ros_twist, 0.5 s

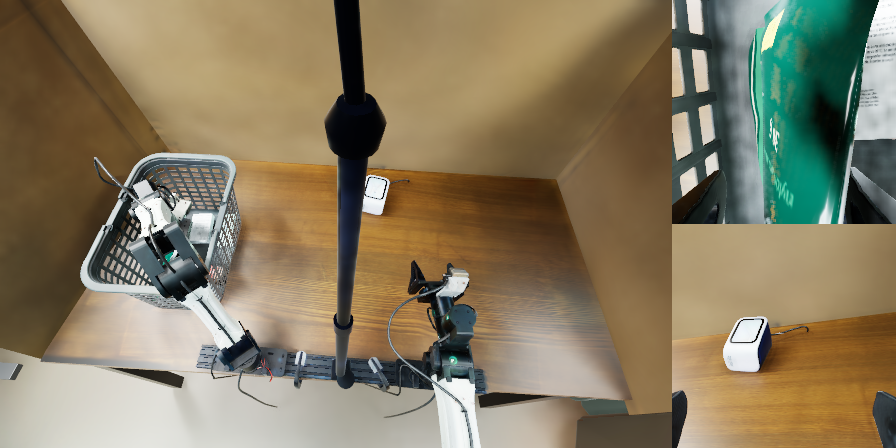R 246 -229 191, 99 12 -5, 11 -98 -19, 102. L 335 543 98, 22 20 -96, -1 -98 -20, 56. Camera -147 15 979, 54 3 -84, 8 -100 1

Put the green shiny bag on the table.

right_twist: {linear: {x: 0.000, y: 0.000, z: 0.000}, angular: {x: 0.00, y: 0.00, z: 0.00}}
right_gripper: {position: 0.102}
left_twist: {linear: {x: 0.001, y: 0.000, z: 0.000}, angular: {x: -0.01, y: 0.00, z: 0.00}}
left_gripper: {position: 0.043}
